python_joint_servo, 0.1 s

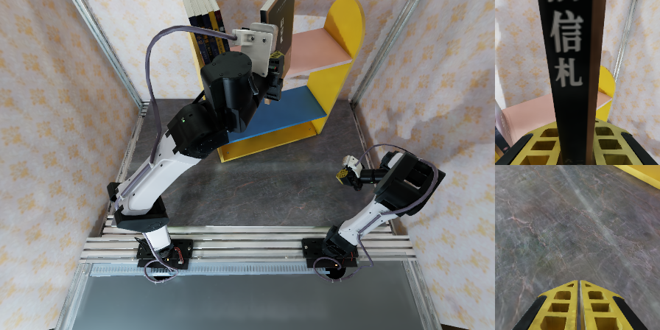R joints -42 106 61 -60 -46 -111, 274 -386 52, 33 66 -68, 89 -46 -1, 0. L joints -58 104 140 -33 -36 -4, 304 -53 574, 90 -43 3, -43 -90 10, 12. Camera -112 1 854, 48 0 -87, -1 -100 0
right.servo_j([-0.730, 1.859, 1.066, -1.048, -0.799, -1.936])
right.gripper.move(0.000)
left.servo_j([-1.013, 1.821, 2.450, -0.579, -0.636, -0.073])
left.gripper.move(0.012)

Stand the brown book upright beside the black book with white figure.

left.servo_j([-1.008, 1.855, 2.459, -0.577, -0.666, -0.064])
left.gripper.move(0.000)
